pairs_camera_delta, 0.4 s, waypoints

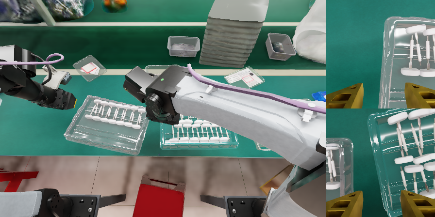R 1 23 502, 2 20 98, 98 19 -6, 35. L -365 -23 537, 4 19 98, 99 15 -6, 39. Camera 560, 0 -49 -87

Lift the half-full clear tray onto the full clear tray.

R: position x=-47 y=+7 z=+25 rotation rx=+0.3 ry=+0.8 rz=+2.2 grip=-1 | L: position x=+6 y=+5 z=+29 rotation rx=-0.6 ry=+2.2 rz=+2.1 grip=-1
